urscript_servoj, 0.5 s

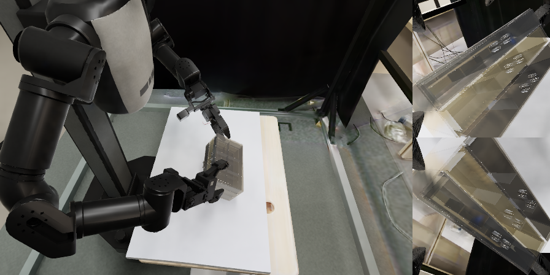R joints 14 -49 20 -106 76 -23 5, 364 -146 144, 55 64 -54, 16 55 82, 92. L joints 8 40 -36 -110 -82 -8 -16, 361 26 148, 57 -63 -53, -17 54 -82, 92. Camera 331 -637 908, -6 66 -75, 100 9 0
servoj([0.2395, -0.8591, 0.3493, -1.8449, 1.3292, -0.4061, 0.0840]) # right
rq_move(0) # right
servoj([0.1407, 0.6903, -0.6291, -1.9226, -1.4318, -0.1329, -0.2802]) # left
rq_move(0) # left

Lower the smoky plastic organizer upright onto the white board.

servoj([0.3100, -0.8437, 0.3620, -1.8557, 1.3911, -0.3584, 0.0093]) # right
servoj([0.1831, 0.6805, -0.6560, -1.9019, -1.4791, -0.1110, -0.2025]) # left
